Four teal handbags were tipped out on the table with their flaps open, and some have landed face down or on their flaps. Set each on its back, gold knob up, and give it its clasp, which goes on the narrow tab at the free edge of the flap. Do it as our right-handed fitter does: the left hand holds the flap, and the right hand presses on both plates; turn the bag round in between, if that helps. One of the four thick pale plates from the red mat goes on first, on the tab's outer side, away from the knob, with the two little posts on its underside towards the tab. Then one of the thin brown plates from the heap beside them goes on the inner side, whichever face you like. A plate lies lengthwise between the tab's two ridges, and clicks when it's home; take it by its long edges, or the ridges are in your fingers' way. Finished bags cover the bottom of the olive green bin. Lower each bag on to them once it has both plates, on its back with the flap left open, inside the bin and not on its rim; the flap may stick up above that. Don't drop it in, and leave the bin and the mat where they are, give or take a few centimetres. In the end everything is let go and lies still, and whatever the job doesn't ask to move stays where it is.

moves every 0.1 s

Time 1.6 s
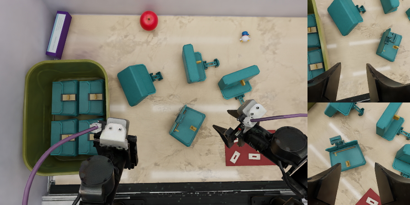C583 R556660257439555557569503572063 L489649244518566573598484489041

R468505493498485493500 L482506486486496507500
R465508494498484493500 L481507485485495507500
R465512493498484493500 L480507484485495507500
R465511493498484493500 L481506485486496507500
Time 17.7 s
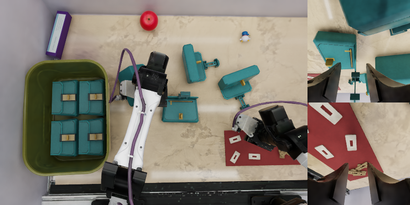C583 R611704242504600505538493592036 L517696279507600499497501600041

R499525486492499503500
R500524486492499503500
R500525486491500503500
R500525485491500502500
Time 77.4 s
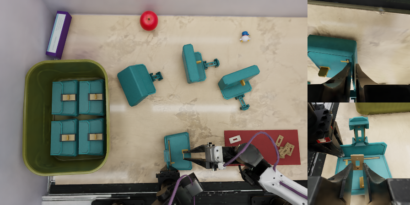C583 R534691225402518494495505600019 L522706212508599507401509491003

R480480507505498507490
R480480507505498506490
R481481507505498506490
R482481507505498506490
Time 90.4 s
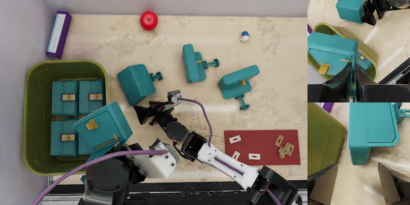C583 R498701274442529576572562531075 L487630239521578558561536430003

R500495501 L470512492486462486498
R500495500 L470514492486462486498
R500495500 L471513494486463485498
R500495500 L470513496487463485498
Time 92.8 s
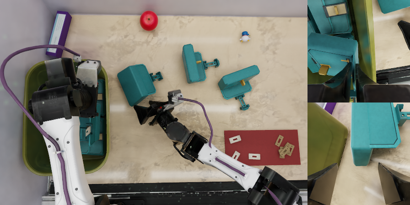C583 R498699274442528576571563531075 L461673264511598516599490491003

L501528462474487496498
L502524461475487496498
L502521460476487496498
L503522460476487496498
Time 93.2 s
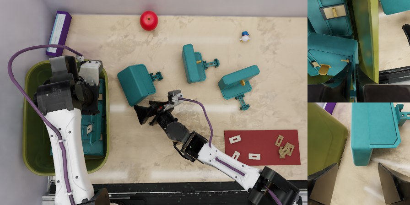C583 R498699274442528576571563531075 L461678264512598513599489491003

L503520459476487497498
L503518458476487497498
L503516459477487497498
L503517458477487497498
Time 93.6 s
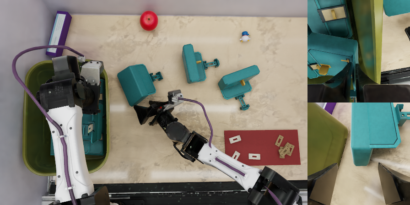C583 R498699274442528576571563531075 L461681265512599511599489491003

L504518458476487497498
L504519458476487497498
L504515458477487497498
L504512457477487497498
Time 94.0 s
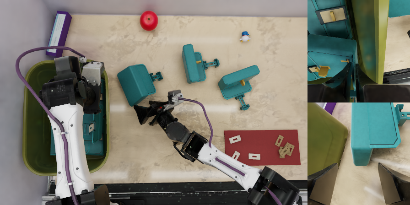C583 R498699274442528576571563531075 L461684265513599510599488492003

L504510457478487498498
L504508457478487498498
L504508457478487498498
L503507457478487498498
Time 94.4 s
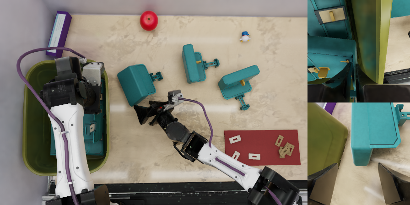C583 R498699274442528576571563531075 L461685264513599509599487494003

L504506458478488498498
L503503462480490498498
L502501466483492498498
L502498471486494499498
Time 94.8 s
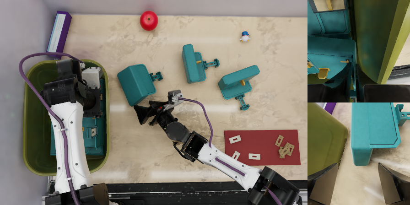C583 R498699274442528576571563531075 L461687260514599500599486502003

L503496477489497499498
L504495483492499499498
L504495488495501499498
L503496492497501499498
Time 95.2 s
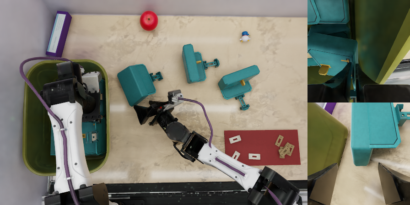C583 R498699274442528576571563531075 L462687255514599493599486506003

L502497496
L501498499
L501498501
L500498502
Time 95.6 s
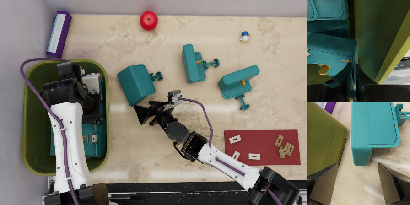C583 R498700274442528576571563531075 L462687254515599492599486506003

L500498502
L500499502
L500499502
L500499502
L500498502
L500499502
L500499502
R496502505 L501506500
R491505510 L502513499
R486510516 L503518497
R481515521500501500500 L503519496
R484523520 L502511499502500501520
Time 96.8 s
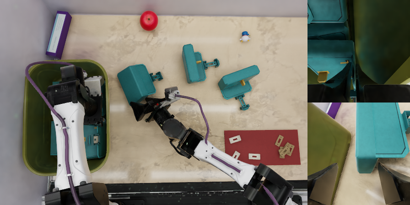C583 R494699278441525577570564532075 L463691253516598490599485507003

R488527516498501497500 L501505501503500501520
R491524512498501497500 L500504502503500501518
R492518511 L500503502
R495512509 L499495503504500502500
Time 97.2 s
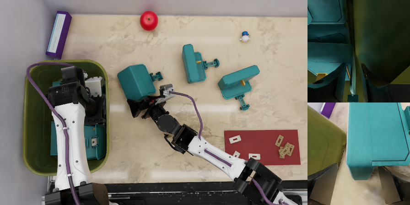C583 R491705281442527577571563531075 L463692253516598490599485506022

R497508506 L498486505506500502500
R499508505 L496473507508500502500
R499507504 L495464510510500503500
R499507504 L495466510509500502500
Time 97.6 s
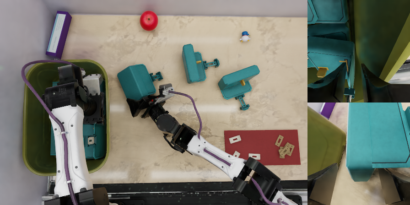C583 R491705281442527577571563531075 L462688254515599495599486506022

R499507504 L495467507509500502500
R499507504 L496472503506500502500
R500507502 L496475503506500501500
R500505501 L496476504506500501500
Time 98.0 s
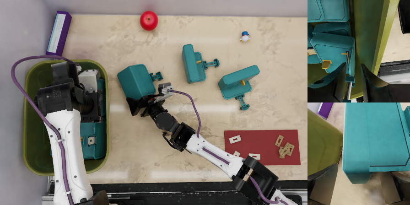C583 R491706282443528577571563530075 L462681256513599502599487504022

L495479503506500501500
L496481503505500501500
R499497500 L495482503505500501500
R499498500 L496483503505500501500
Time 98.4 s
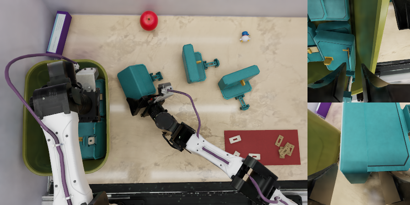C583 R491707282443529577572563530075 L461676257512599505599488503022

L496483503505499501500
L496485503505499501500
L496487503504499501500
L496489502504499501500
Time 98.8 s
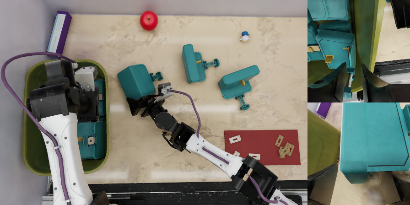C583 R491707282443529577572563530075 L461674257512599506599488503022

R500498500 L496491502503499501500
L496493502503499500500
R500498500 L496493502503499500500
L496493502503499501500
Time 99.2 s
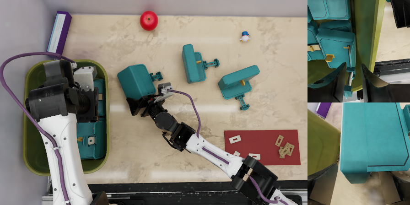C583 R491707282443529577572563530075 L460673257512599506599488504022

L497494502503500500500
L499495502
L500497501
hold
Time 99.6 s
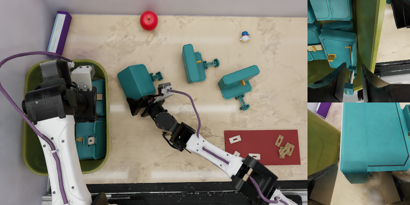C583 R491707282443529577572563530075 L460672258511599509599488503022

hold
hold
hold
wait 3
R500500499500500500460
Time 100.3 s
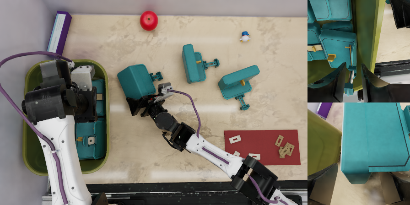C583 R491707282443528577572563530069 L460672258512599509599488503022

R500500499500500500460
R500500499500500500460
R500500500499500500463
R500500499500500500463
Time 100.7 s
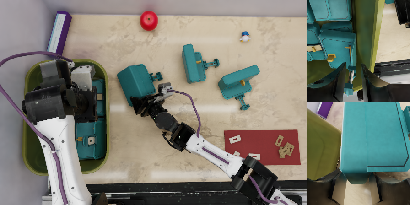C583 R491707282443528577572563530038 L460672258512599509599488503022

R500500499500500500463
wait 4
R500487499
R500474499
R502452499501498496490
R503431498503496493490
R504410498507493490490
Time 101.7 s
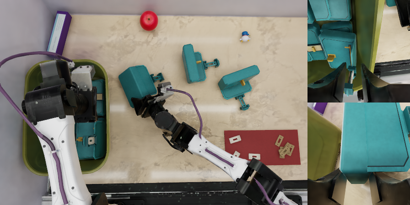C583 R492704280444535575575558530038 L460672258512599509599488503022

R501414502510494495490
R498427505510495499490
R501426505511494496490
R505425504511492490490
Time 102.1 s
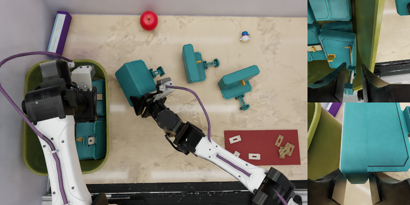C583 R492689280441534573577552538038 L460672258512599509599488503022

R508409503513490486490
R507409504513492492490
R506420503512495498490
R509425501513493495490
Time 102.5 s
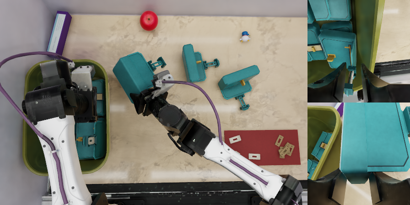C583 R493673281439534571578542547038 L460672258512599509599488503022

R511429501513491489490
R514429502516488484490
R517424504519487484490
R521442503520487482490
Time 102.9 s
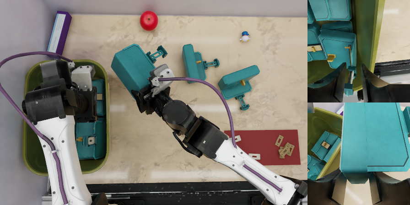C583 R494659282436535569577525559038 L460672258512599509599488503022

R525457502520487480490
R526468502521487481490
R525468504522486482490
R526474505523486483490
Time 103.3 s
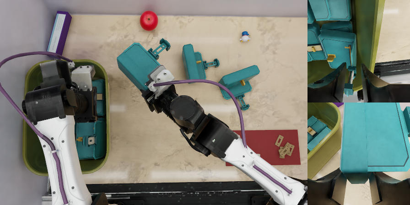C583 R500659282436540566573504569038 L460672258512599509599488503022

R525479507524486484490
R524488508525486485490
R521491509526486486490
R516489510527486488490
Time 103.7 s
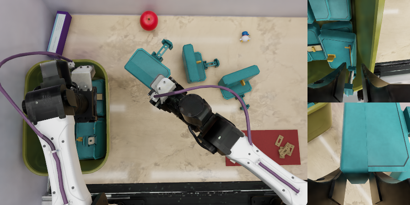C583 R509668283436545562559477577038 L460672258512599509599488503022

R513485510528485490490
R509480509529484491490
R507477509530483492490
R504474508530483492490
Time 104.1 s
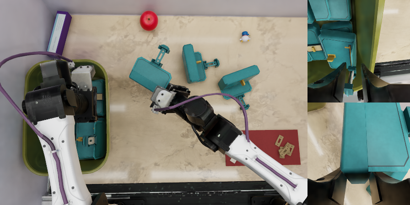C583 R514678284434546559541456580038 L460672258512599509599488503022

R501474507530482493490
R498474505530482493490
R496475503529482493490
R493475501529481493490
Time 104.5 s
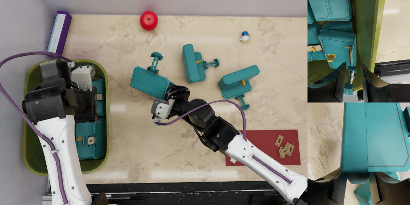C583 R516684283430545556520438576038 L460672258512599509599488503022

R491475500529481494490
R488475499529480495490
R486477497528480495490
R483478496528479495490
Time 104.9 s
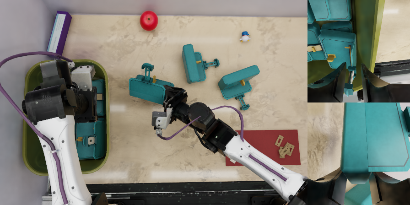C583 R515687282426543551502425566038 L460672258512599509599488503022

R480481494528479495490
R478487492527479495490
R477495489526478494490
R476504488526478494490
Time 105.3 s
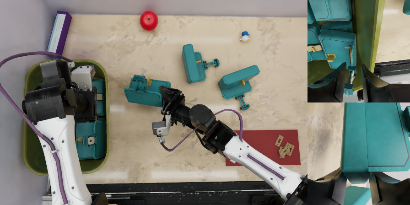C583 R512686280420538546484412546038 L460672258512599509599488503022

R475512486525478493490
R474522482525478494490
R473525479524478494490
R476515482520482497490
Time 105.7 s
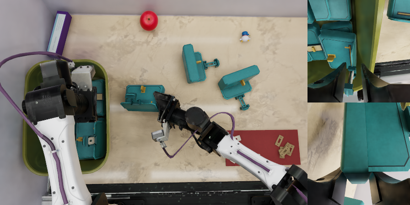C583 R508695276416539537469408525038 L460672258512599509599488503022

R481511485515487500490
R485506488511491503490
R487505490509493504490
R488508490507494504490
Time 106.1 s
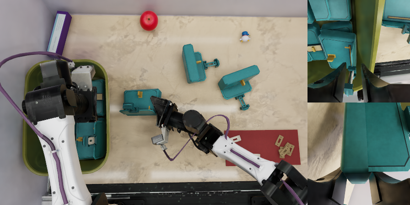C583 R506700274414537535466407516038 L460672258512599509599488503022

R489509490505495503490
R490507490504495503490
R490504491504495503490
R490502492504496504490
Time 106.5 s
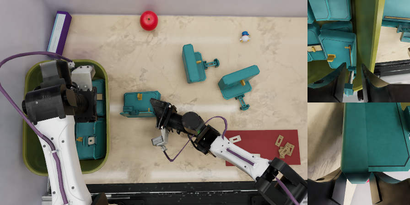C583 R506704273414537534466407514038 L460672258512599509599488503022

R490503492503496503490
R490505491503496503490
R491504491502496503490
R492504492502496502490
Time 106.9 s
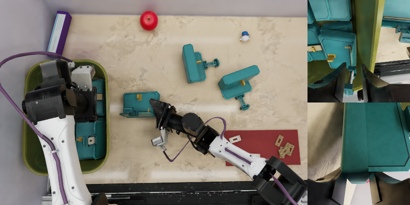C583 R506705273413535534467406513038 L460672258512599509599488503022

R492503492501496502490
R492503492501496501490
R492503492501496501490
R492503492501496501490
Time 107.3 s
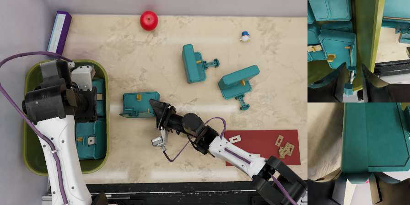C583 R505705272412534534468406512038 L460672258512599509599488503022

R493502493501497501490
R494502494
R496502496
R499501498
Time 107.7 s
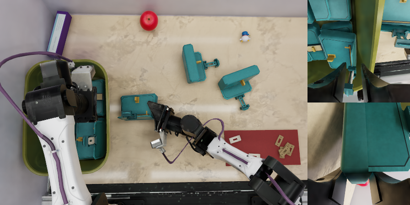C583 R503705270411533532468406510038 L460672258512599509599488503022

hold
hold
hold
R501501501
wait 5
R501501501499500499533
R501501501499500500533
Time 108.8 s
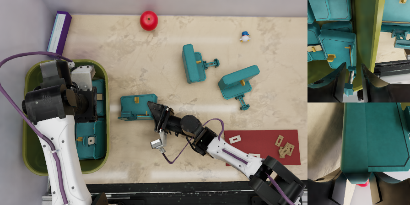C583 R503705270411533532468406510053 L460672258512599509599488503022

R501501501499500500532
hold
hold
hold
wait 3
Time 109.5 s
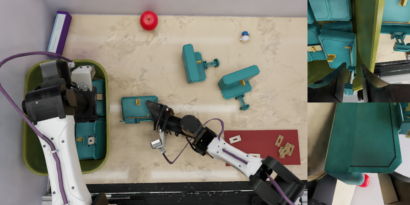C583 R503706270411533531468406510070 L460672258512599509599488503022

R505505499498500494500 L498486501504500502500
R511510497496501489500 L497473503509500503500
R516512494494500482500 L506468503511507505518
R520506494494500479500 L516464502513515506518
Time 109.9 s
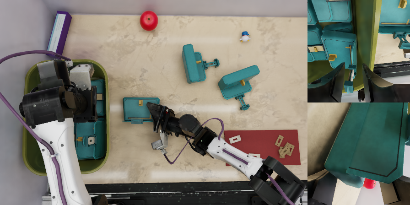C583 R505710269413541529462409514070 L460669259511599512599489503026

R524499494494501476500 L526473500509522507514
R528498494493501473500 L533483500506528507500
R530484494493501473500 L533493501502529507500
R532471493493501473500 L529498500500527507500
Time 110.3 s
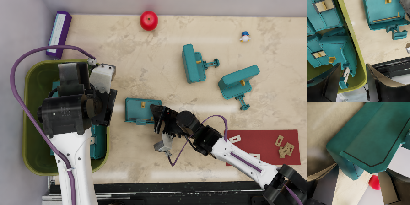C583 R511711266426563523441422521070 L470664259510598518597494477040

R528467495496501479500 L519499498500521507500
R522458497499501486500 L520501497499522507500
R518458498500501490500 L523503497498524507500
R527464493496504490466 L526506496497525507500
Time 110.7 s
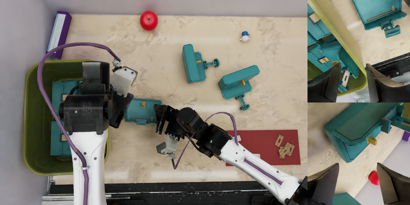C583 R515701265434572521432431524066 L477664259509598516590499456040

R536464490494508490466 L528507496497526507500
R539467489494509491475 L521509496496521506500
R545475488492512490500 L518510497496520506500
R550488488491514489500 L518511497496520506500
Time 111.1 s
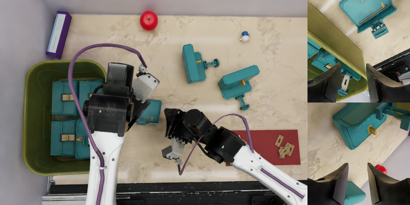C583 R522693261440578520429437532037 L485665258508599514579502439040

R552500488490514488500 L518513497495520506500
R556506485489515487500 L521516498495521507500
R559509482488516486500 L522517499494521507500
R555507483489516487500 L520519500494520507500
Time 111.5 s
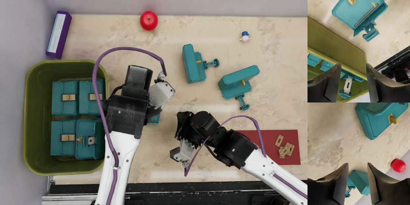C583 R534694257450585518429448547037 L491666258507599511566504425040

R556505482489516487500 L521521500493520507500
R558505482489517487500 L521521500494521507500
R556505482490516487500 L519520500494520507500
R558506481490517486500 L521522499494521507500
